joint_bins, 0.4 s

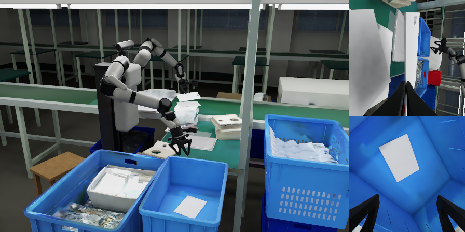R joints -51 67 -57 -102 13 49 -33, 489 -375 124, 36 -15 -92, 77 -51 39, 70. L joints -54 106 -78 -92 104 44 -67, 265 384 208, 50 -78 -39, 10 -39 91, 2. Camera 898 -1663 812, -31 89 -34, 94 33 0

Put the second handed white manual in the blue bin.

125 133 129 123 133 120 120 181 123 130 124 116 129 114 133 0
